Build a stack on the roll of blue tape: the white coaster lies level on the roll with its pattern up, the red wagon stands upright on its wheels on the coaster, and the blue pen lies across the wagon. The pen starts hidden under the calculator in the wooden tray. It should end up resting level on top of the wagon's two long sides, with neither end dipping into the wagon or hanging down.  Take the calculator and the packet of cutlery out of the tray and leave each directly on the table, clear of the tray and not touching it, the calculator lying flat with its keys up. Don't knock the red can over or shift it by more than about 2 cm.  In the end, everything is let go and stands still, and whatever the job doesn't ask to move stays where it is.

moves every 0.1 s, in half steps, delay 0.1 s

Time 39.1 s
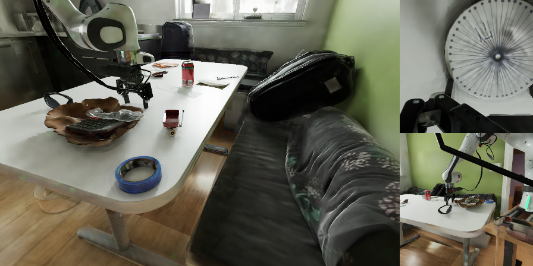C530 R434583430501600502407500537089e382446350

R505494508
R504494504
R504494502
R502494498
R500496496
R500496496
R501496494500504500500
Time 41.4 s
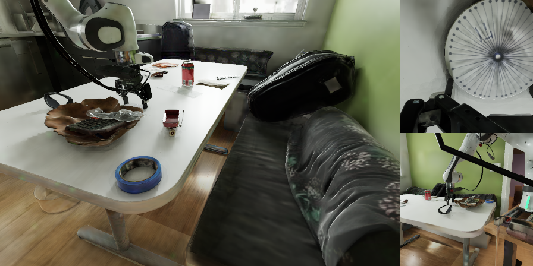C530 R434583428501600502408500538089e381445350

R509494517500512500500
R507494517500512500500
R507494515500508500500
R505496512
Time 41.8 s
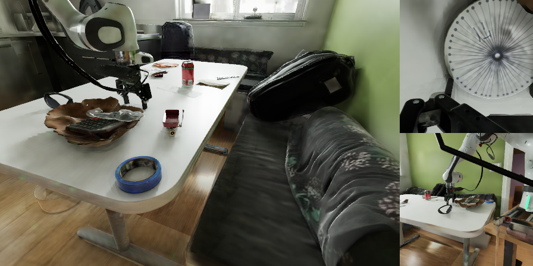C530 R434583428501600503410500543089e381445350

R503496510
R501496506
R500496504
R500496502
R498496500500498500500
R496496498500494500500
R496498496500494500500
R496500496500492500500
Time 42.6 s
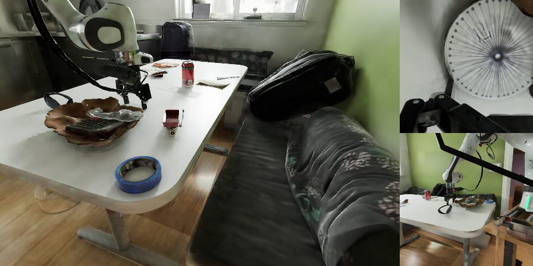C530 R433583428501600502410500544089e381445350

R496500496500492500500
R496502496500492500500
R496502498500494500500
R498502498500494500500
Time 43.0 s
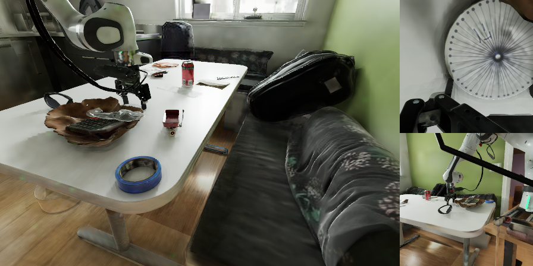C530 R433583427501600502410500543089e381444350

hold
hold
R500498502
R501492506
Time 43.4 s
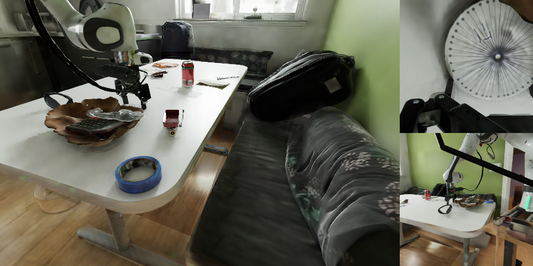C530 R433583427501600502409500542089e381444350

R503492508
R505492510
R505494510500496500500
R505494510
R503494508
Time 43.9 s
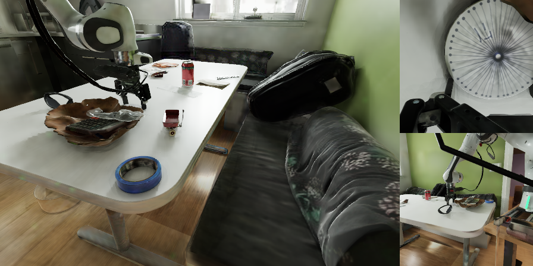C530 R433583427501600502409500541089e381444349

R501494506
R502494502
R500494500
R498496498
R496496496
R496498496
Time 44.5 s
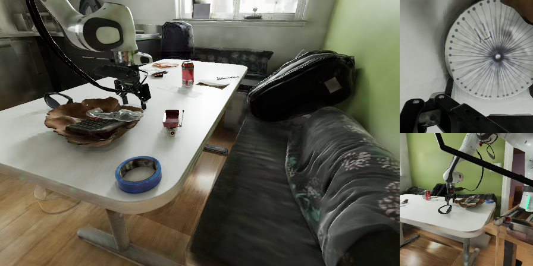C530 R433583427501600502409500541089e381444349

R496500496
R496500496
R496502496
R498502498
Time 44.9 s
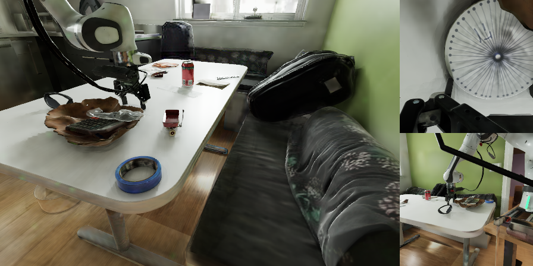C530 R433583426501600502409500541089e381443349

hold
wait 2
R498502500500500500494
R498502500500500500494
R498502500500500500494
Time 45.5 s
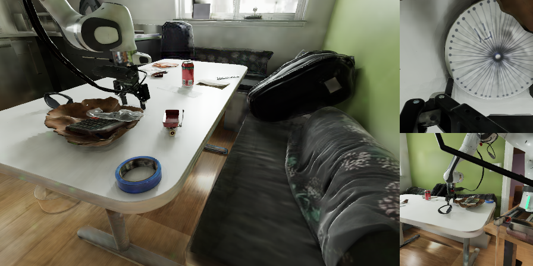C530 R433583426501600502409500541088e380443349

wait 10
R498498500500500502490
R498492500
R500490502
R500488504
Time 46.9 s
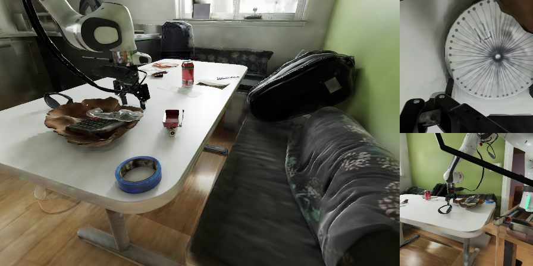C530 R432583426501600503409500540088e380443349

R503486510
R507484517
R512482529
R517480540
R522480552
R527480559
R531480561
R535480559
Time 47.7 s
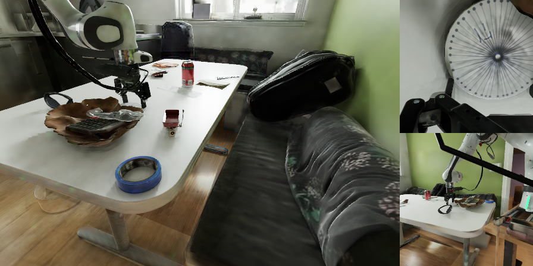C530 R433582430501600503408500540088e381445350

R536472551
R534464543
R531466533
R528472524
